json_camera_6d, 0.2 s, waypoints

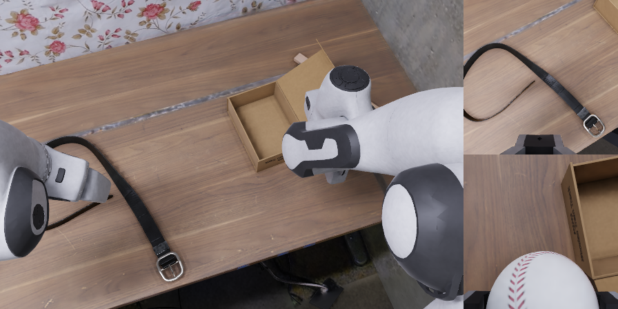R 204 -6 1020, -1 45 89, -19 -88 44, 73. L -298 56 779, 5 26 96, 98 18 -10, 0. Camera 1042, 0 -45 -89
{"right": {"position": [0.204, -0.006, 1.020], "rotation": [-0.981, 0.170, -0.092, -0.194, -0.875, 0.443], "gripper": 0.073}, "left": {"position": [-0.298, 0.056, 0.779], "rotation": [0.198, -0.949, 0.247, 0.979, 0.179, -0.096], "gripper": 0.000}}

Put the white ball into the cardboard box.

{"right": {"position": [0.180, -0.026, 1.028], "rotation": [-0.980, 0.178, -0.092, -0.200, -0.871, 0.448], "gripper": 0.061}, "left": {"position": [-0.298, 0.056, 0.779], "rotation": [0.198, -0.949, 0.247, 0.979, 0.180, -0.096], "gripper": 0.000}}
